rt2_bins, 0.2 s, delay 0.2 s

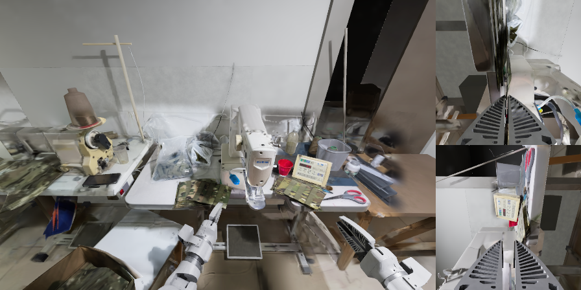R 453 -420 79, 98 20 -1, -1 0 -100, 22. L 580 23 21, 93 -37 0, 0 0 100, 2. Base. Camera 41 23 646, 86 1 -50, 1 -100 -1

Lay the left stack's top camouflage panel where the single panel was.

0 128 128 128 128 128 128 205 123 136 141 128 128 128 255 128 128 128
